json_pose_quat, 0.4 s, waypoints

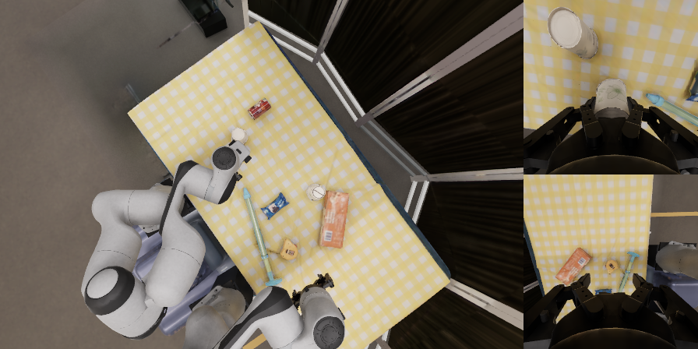R 334 -246 309, 1 -1 -100, -100 -3 -1, 85. L 298 232 90, -7 2 -100, 23 -97 -4, 60. Camera 368 93 1297, 2 4 -100, 85 -52 0
{"right": {"position": [0.334, -0.246, 0.309], "rotation": [0.000, 0.718, -0.696, 0.007], "gripper": 0.085}, "left": {"position": [0.298, 0.232, 0.090], "rotation": [0.016, -0.993, -0.115, 0.034], "gripper": 0.060}}

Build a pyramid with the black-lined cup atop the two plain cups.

{"left": {"position": [0.330, 0.276, 0.080], "rotation": [0.008, -0.965, -0.262, 0.007]}}
